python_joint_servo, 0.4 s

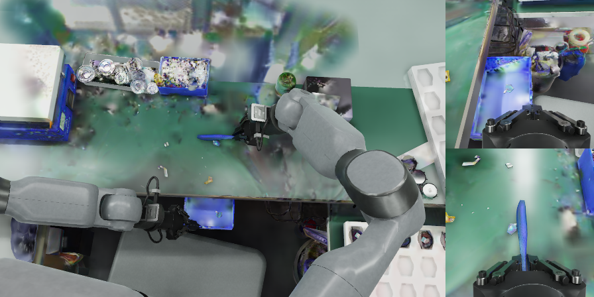R joints 20 62 -100 62 48 5 -40, 539 -78 11, -1 45 -89, 97 21 10, 11. L joints 18 -50 74 -96 -37 19 1, 271 -38 -52, 12 -63 -77, -98 -19 0, 2. Camera 132 -136 1184, 30 7 -95, 23 -97 0
right.servo_j([0.349, 1.083, -1.746, 1.078, 0.830, 0.083, -0.692])
right.gripper.move(0.011)
left.servo_j([0.313, -0.880, 1.292, -1.672, -0.646, 0.327, 0.023])
left.gripper.move(0.002)

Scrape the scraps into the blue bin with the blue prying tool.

right.servo_j([0.388, 0.990, -1.781, 1.282, 0.794, 0.018, -0.601])
right.gripper.move(0.000)
left.gripper.move(0.000)
